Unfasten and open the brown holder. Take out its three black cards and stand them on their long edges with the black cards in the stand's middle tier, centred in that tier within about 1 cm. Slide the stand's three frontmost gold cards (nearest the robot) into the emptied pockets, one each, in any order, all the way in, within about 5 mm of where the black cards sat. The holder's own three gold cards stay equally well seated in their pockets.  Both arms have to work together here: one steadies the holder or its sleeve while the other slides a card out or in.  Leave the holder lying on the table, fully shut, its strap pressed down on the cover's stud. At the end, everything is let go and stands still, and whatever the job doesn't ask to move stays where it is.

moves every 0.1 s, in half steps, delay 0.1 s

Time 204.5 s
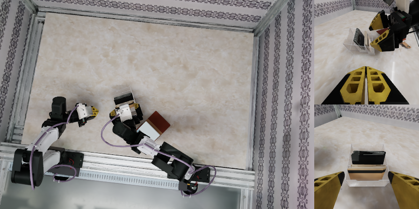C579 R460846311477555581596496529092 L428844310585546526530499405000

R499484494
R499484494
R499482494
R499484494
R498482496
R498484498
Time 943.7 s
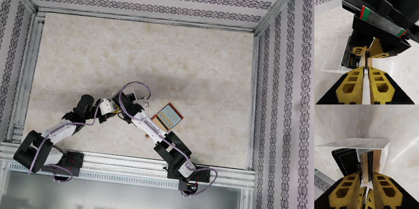C579 R461848317471592527526535410021 L451847314580555524531497405007

L502478520503498496500
L502478518505498495500
L504480514505500495500
L505480511507500495500
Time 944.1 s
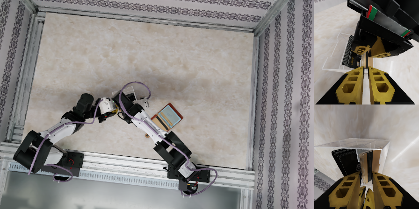C579 R461848317471592527526535410021 L450847314580556523532495405007

L507482511507500495500
L509482511507500495500
L509482511507502495500
L509482509507502495500
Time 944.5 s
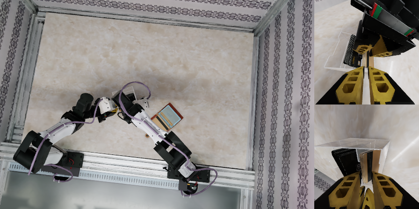C579 R461848316471592527526535410021 L450847315579556524533495406007

L509484507507502493500
L506488503505502495500
L506488501505502495500
L506490501503502496500
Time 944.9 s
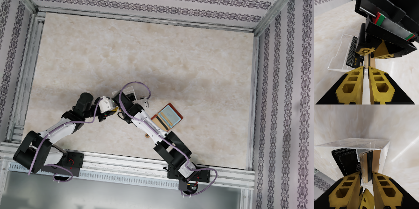C579 R461848316471592527526535410021 L450846316579556525533496406007

L506492499
L504494500
L504496498
L502498496
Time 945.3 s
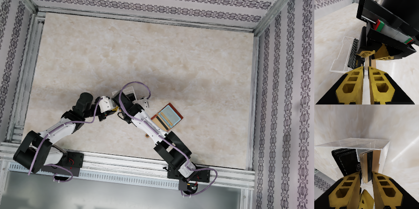C579 R461848316471592527526535410021 L451845316580554526533498406007

L502500496
L501500494
L501508494
L501514494
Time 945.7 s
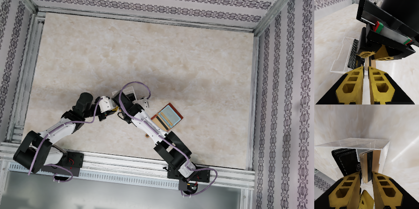C579 R461848316471592527526535410021 L451844316580554526533498405007

L501516494
L499526492
L497536490494500503500
L494540487493500505500
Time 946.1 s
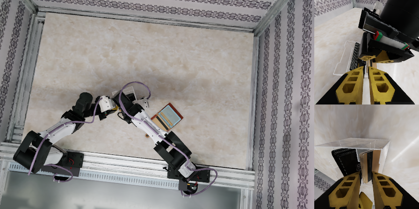C579 R461848316471592527526535410021 L452843318581551528532500405007

L494546485491500505500
L492546485491500505500
L492546487489500505500
L492548487489500505500
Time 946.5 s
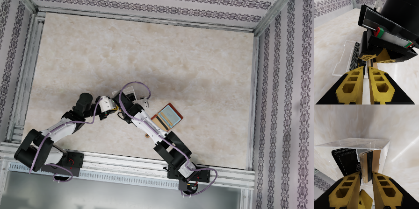C579 R461848316471592527526535410021 L452844318582550528532501405007

L494542485491500505500
L494538485491500505500
L492536485491500505500
L492536487489500507500
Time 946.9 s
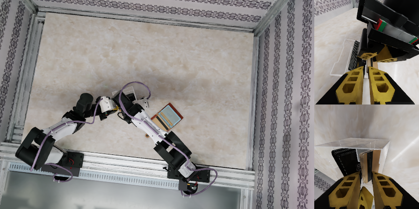C579 R461848316471592527526535410021 L452845318582550528532501405007

L492536485489500507500
L492536483489500507500
L492532485489500505500
L490530487491500505500
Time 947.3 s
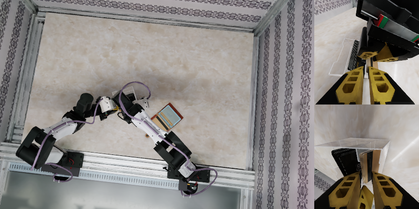C579 R461848316471592527526535410021 L452846318582550528532501405007

L490528487491500507500
L490528487489498507500
L490528487489498507500
L489528489489498507500
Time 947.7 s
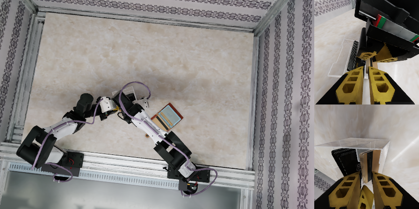C579 R461848316471592527526535410021 L452846318583549528531501405007

L488528485489498507500
L488528483489498509500
L488528481489498509500
L486530482489498509500
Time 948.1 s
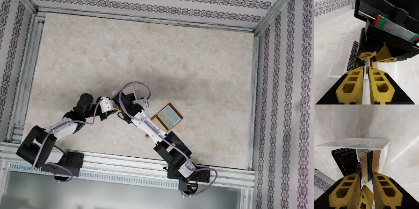C579 R461848316471592527526535410021 L452846318583549528531501405007

L486532482489496509500
L486532484489496509500
L488530485489496509500
L488530485487496510500
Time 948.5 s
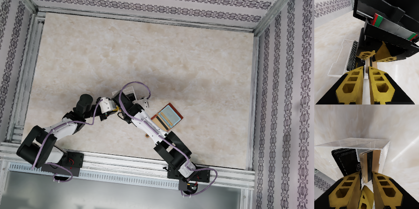C579 R461848316471592527526535410021 L452846317583548528531502405007

L488532485487496510500
L486532486487496510500
L488530487487496510500
L488530487487496510500
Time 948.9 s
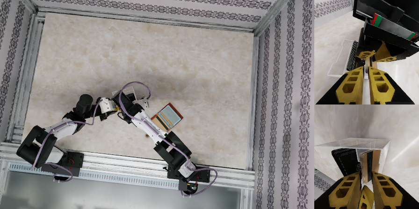C579 R461848316470592527526535410021 L452846317583548528531502405007

L488530487487496510500
L488530487487496510500
R498500502 L488530487487496510500
R498502504 L488532485487496510500
R498502504 L488534487487496510500
R497504506 L486536488487496510500
R498504504 L486536486487496510500
R498506504 L488534485487496510500
R500508502 L488536487487496510500
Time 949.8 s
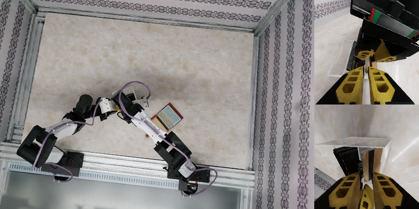C579 R460848317470591527525535410021 L452846317584547528531502405007

R500508500 L486536486485496512500
R500508500 L486536488485496512500
R500508500 L486536486485496512500
R500508502 L488536485485496512500
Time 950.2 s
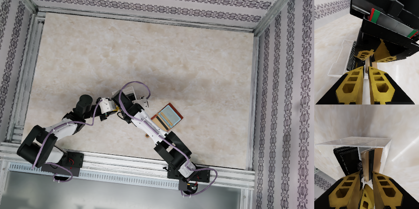C579 R460847317470591527525535410021 L452846317584547529531503405007

R502508502 L486536486485496512500
R502510500 L486534486485496512500
R502510500 L488534485485498510500
R502510498 L488536485485498512500
R502510498 L486536486485496512500
R502508498 L486536486485496512500
R502506500 L486536486485496512500
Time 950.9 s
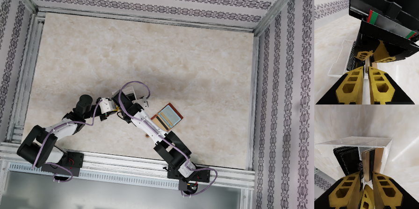C579 R460848317470592527526535410021 L452846317584547529531503405007

L488536485485496512500
L488536485485496512500
L486534486485496512500
R500502500 L488534485485498510500
R500504502 L488534485485498510500
L488534485485496512500
L486536486485496512500
L486536486485496512500
L488534485485498512500
L488534485485498512500
L486536486485496512500
L486536486485496512500
L486536486485496512500
R500500502 L486534486485496512500
R500498502 L488536485485496512500
R498496504 L488536485485496512500
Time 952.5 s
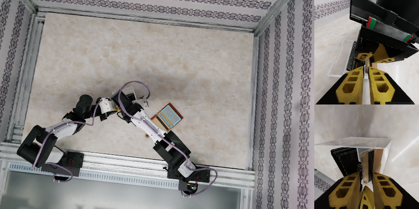C579 R460849317470592526526534410021 L452846317584547529531503405007

R498494504 L486534486485498512500
R499492506 L488534485485498510500
R499492506 L488534485485498512500
R499492506 L486534486485496512500
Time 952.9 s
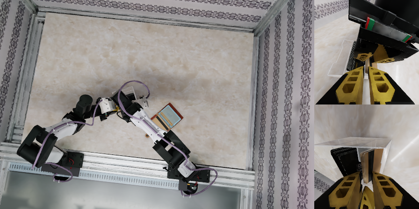C579 R460849317471592525526533409021 L452846317584547529531503405007

R499492506 L486536486485496512500
R499492506 L486536486485496512500
R499492506 L486536486485496512500
R499492506 L486536486485496512500
R497492506 L488534485485496512500
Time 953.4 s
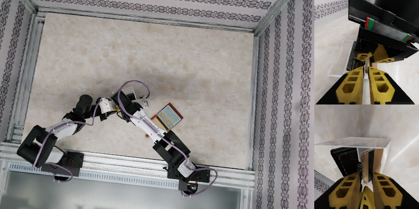C579 R460849317471592525526533409021 L452846317584547529531503405007

R497492506 L488536485485496512500
R498494504 L488536485485498512500
R498496504 L488534485485498510500
R498496504 L488534485485498510500
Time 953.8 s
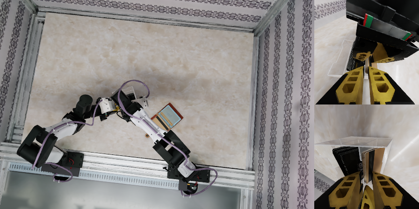C579 R460848317471592525526533409021 L452846317584547529531503405007

R498496504 L486536486485496512500
R498496502 L488536485485496512500
R498496502 L486536486485496512500
R498496502 L486536486485496512500
R498496502 L488536485485498512500
R498498502 L488536485485498512500
R498496502 L486536486485496512500
L486536486485496512500
L486536486485496512500
L486536486485496512500
L486536486485496512500
L488534485485496512500
L488536485485498512500
L488534485485498510500
L488534485485498510500
R498496504 L486536486485496512500
R498494504 L486536486485496512500
R498492504 L486536486485496512500
R499492506 L486536486485496512500
R499492506 L486536486485496512500
R501492506 L488534485485496512500
L486536486485496512500
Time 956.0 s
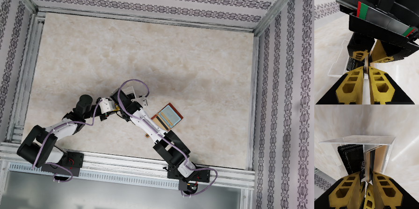C579 R459847318470592526526534410021 L452846317584547529531503405007

R504500500 L488536485485498512500
R504502500 L488534485485498510500
R506502499 L488534485485498512500
R504502500 L486536486485496512500
R504502500 L486536486485496512500
R504504498 L486536486485496512500
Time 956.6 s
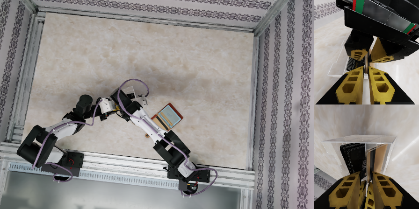C579 R459846319470592526526534410021 L452846317584547529531503405007

R504504498 L486536486485496512500
R504506498 L486536486485496512500
R504506498 L486536486485496512500
R504506498 L488534485485498512500
R504504498 L488534485485498512500
R504504498 L488534485485496512500
R504506498 L486536486485496512500
R504504498 L486536486485496512500
R504504498 L488534485485498512500
R504504498 L488536485485498512500
R504504498 L486534486485496512500
R502504498 L486536486485496512500
R502504496 L486536486485496512500
R502504498 L486534486485496512500
R502504498 L488536485485496512500
R502504498 L488536485485498512500
R500504498 L488534485485498512500
R502504498 L488534485485498512500
R502504498 L486536486485496512495
R502504498 L486536486485496512495
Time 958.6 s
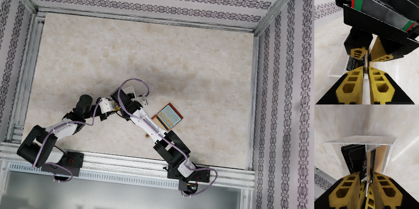C579 R459846319470592526526534410021 L452846317584547529531503405005

R502504498 L488534485485498512500
R500504498 L488534485485498512500
R500504498 L488534485485498512500
R500504498 L488534485485498512506
R500502498 L488534485485498512500
L488534485485498512500
R500504498 L488534485485498512500
R500502498 L488534485485498512500
L488534485485498512500
L486534486485498512500
L488534485485498512500
L488534485485498512500
L486534486485498512500
L486534486485498512500
R501502494 L488534485485498512500
R503500490 L488534485485498512500
R507494489 L488534485485498512500
R513486490 L488534485485498512500
R517476494 L486534486485498512500
R520466496 L486534486485498512500
R530458500 L488534485485498512500
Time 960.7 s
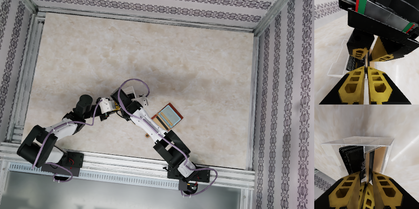C579 R460847318471592525526533409021 L452846317584547529531503405003

R537450506 L488534485485498512500
R535444506505498505500 L488534485485498512500
R522446499505496507500 L486534486485496512500
R515450494505496507500 L486534486485496512500
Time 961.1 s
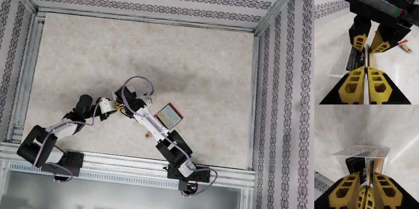C579 R465845320473593525525532409021 L452846317584547529531503405003

R513456492503494508500 L486534486485496512500
R515456492503496508500 L486534486485498512500
R518454496503496508500 L488534485485498512500
R515454494503496510500 L488534485485498512500
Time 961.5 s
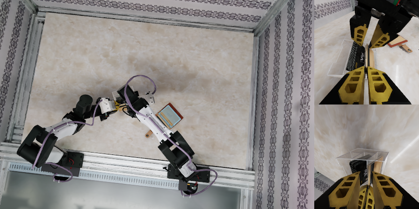C579 R468844321474593526526532409021 L452846317584547529531503405003

R513454494503496510500 L486534486485496512500
R509456491503496510500 L486534486485496512500
R503458490503496510500 L486534486485498512500
R499460488503496510500 L486534486485498512500
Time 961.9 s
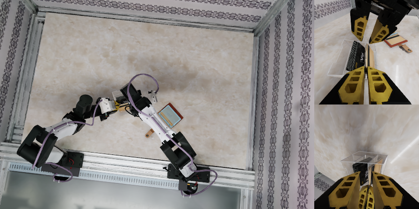C579 R471842322474593526526532409021 L452846317584547529531502405003

R497462490503496510500 L486534486485498512500
R497462490503496510500 L486534486485496512500
R495466493503496508500 L488534485485498512500
R498478496501498506500 L486534486485498512500
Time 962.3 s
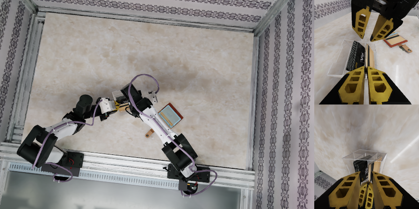C579 R471839321472592526526534410021 L452846317584547529531502405003

R500494498 L486534486485498512500
L486534486485498512500
L486534486485498512500
L486534486485498512500
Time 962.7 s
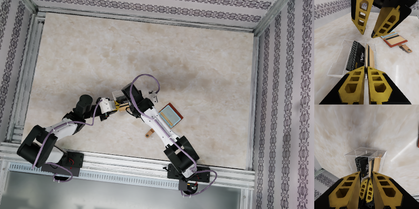C579 R471837320470592526526534410021 L452846317584547529531502405003

L488534487485498512500
L486534486485498512500
L486534486485496512500
L486534488485496512500
L486534486485498512500
L486534486485498512500
L488530485483498510500
L488526485479498509500
L490522483475498507500
L490520483470498506500
L492516481464498504500
L493512479460500503500
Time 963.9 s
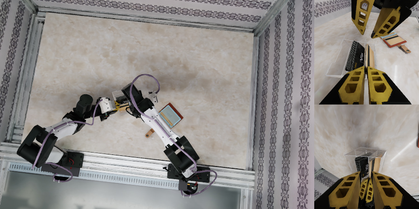C579 R471837320470592526526534410021 L452846317584547527531499405003

L493510479456500499500
L493506477455500497500
L493506479464500498500
L494508483472500501500
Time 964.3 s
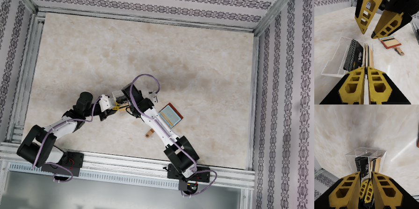C579 R471837320470592526526534410021 L452846316585549521531487406002

L496506484478500503500
L496506486482500502500
L497506488484502502500
L497506488484502504500
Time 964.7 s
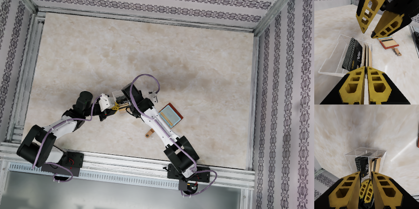C579 R471837320470592526526534410021 L452846315585549519531482407002

L497506488486502504500
L497506490486500504500
L497506490488500503500
L495506491488500503500
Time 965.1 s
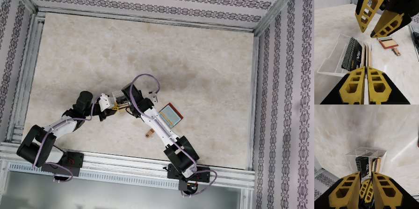C579 R471837320470592526526534410021 L452846315585549518531481407002

L495506491488500503500
L495506491488500503500
L497506490488500503500
R518490502 L495506491488500503500
R537480504 L495506491488500503500
R551470504 L495506491488500503500
R559458501 L495506491488500503500
R557440489504496503500 L495498493484500502500
R558426479504494503500 L495490493482500500500
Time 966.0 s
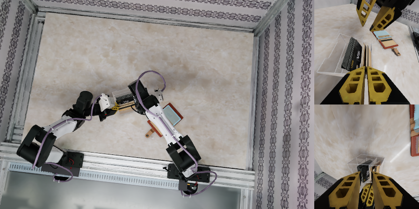C579 R478836323472593525524532408021 L452847315585549518531481407002

R559424473504494503500 L493480495480502500500
R561430469502494502500 L494472499482500500500
R541450471 L496472500486500500500
R521468475 L497458504492500497500
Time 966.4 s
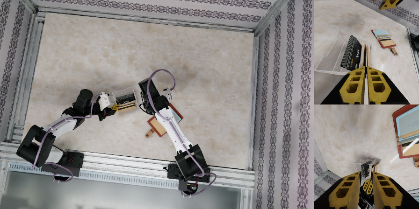C579 R488827322471592527524534409021 L452847315585552514531474409001

R504478481500494502500 L497444510
R500480486502496504500 L498430514
R499478490502496504500 L500420516505502493500
R499478492504498503500 L505416522511502491506
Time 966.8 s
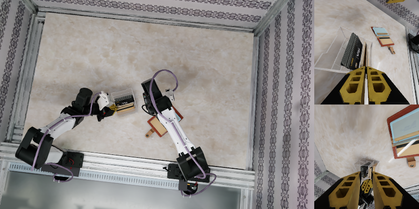C579 R489826320472593525525532409021 L450847313582556510533467412001

R499480494504498503500 L507412523515502488500
R500482496 L509416521517504488500
R500492496 L509416521517504488500
L511416523518504486500
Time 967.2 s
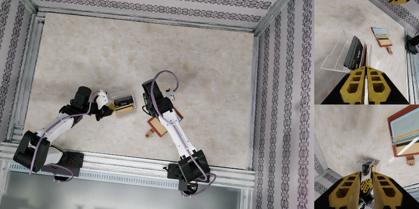C579 R489823320470592527526535410021 L449843313581557509534465413000

R500504500 L511414523520504485500
R500506500 L511414523520504485500
R500506500 L511416523520504485500
R500504500 L511420523520504485500
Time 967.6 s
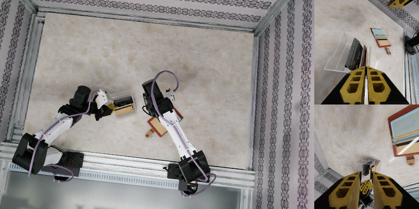C579 R489823320470591527526535410021 L448841313581558509535464413000

R500504500 L513426523520504485500
R500504500 L513428523522506485500
R500504500 L513428525522506485500
R500504500 L513428525522506485500
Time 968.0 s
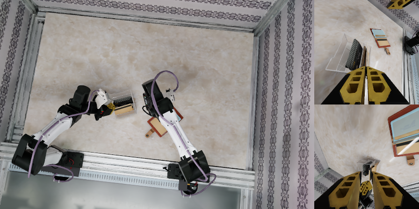C579 R489823320470591527526535410021 L448840313581557509535464413000

R500504500 L513438521521504487500
R500504500 L507462511513502490500
R500504500 L502486504505502495500
R500504500 L502496504
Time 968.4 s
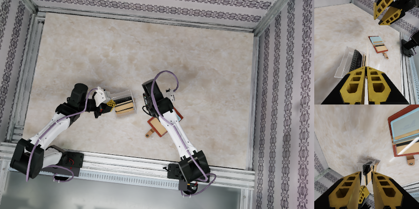C579 R489823320470591527526535410021 L450832315585552512531469410000

R500504500 L503498506
R500504500 L503498506
R502504500 L503498506
R500504500 L501500506
